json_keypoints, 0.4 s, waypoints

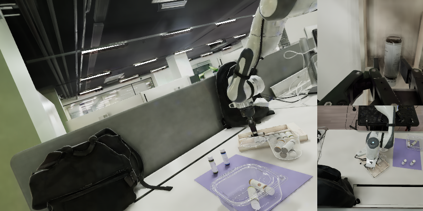R 656 -224 24, 0 -2 -100, -59 80 -2, 34. Camera 41 584 413, 89 -45 -5, -44 -82 -36
{"arm": {"points": [656.0, -222.3, 144.1, 672.3, -245.8, 24.5, 640.4, -202.7, 23.7]}}

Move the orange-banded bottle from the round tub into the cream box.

{"arm": {"points": [648.9, -218.3, 232.4, 665.4, -239.7, 112.5, 632.7, -197.7, 112.3]}}
